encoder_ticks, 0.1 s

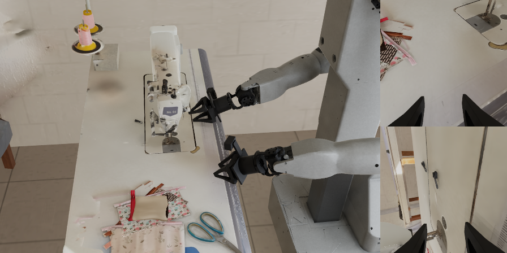R joints 6 -4 23 90 -94 23 -15, 588 -60 31, 92 -1 -38, -38 0 -92, 40. L joints -12 34 -7 -100 19 22 21, 544 275 65, 73 -43 -52, -52 -85 -3, 41. Torso joints -240. Base. Camera 761 1349 1129, -9 -77 -63, -99 11 0
2111,2005,2306,3076,977,2308,1873,40,1913,2435,1969,912,2262,2297,2289,41,-240,0,0,2048

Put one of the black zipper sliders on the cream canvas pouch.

2114,2000,2307,3110,984,2312,1847,42,1909,2407,1958,898,2252,2298,2259,42,-240,0,0,2048
